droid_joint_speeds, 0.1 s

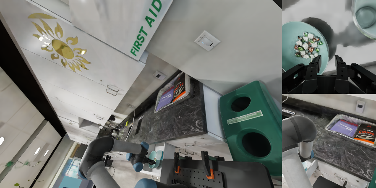R joints -121 -39 108 -170 -88 79, 201 604 121, 7 19 -98, -33 -92 -20, 30. Camera 59 -550 767, 57 79 -22, 24 -42 -88

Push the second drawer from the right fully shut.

[0.28, -0.32, 0.06, 0.47, -0.34, 0.00, 1.00]
